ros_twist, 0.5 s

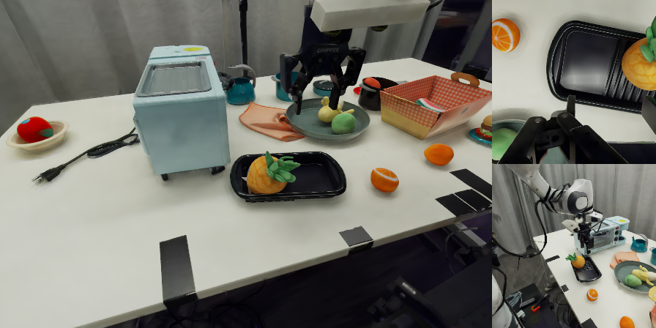R 479 102 188, -1 0 -100, 21 98 0, 68. Camera 147 387 388, 73 -30 -62, -41 -91 -3

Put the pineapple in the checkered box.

twist: {linear: {x: -0.015, y: 0.089, z: -0.004}, angular: {x: 0.01, y: 0.00, z: 0.05}}
gripper: {position: 0.068}
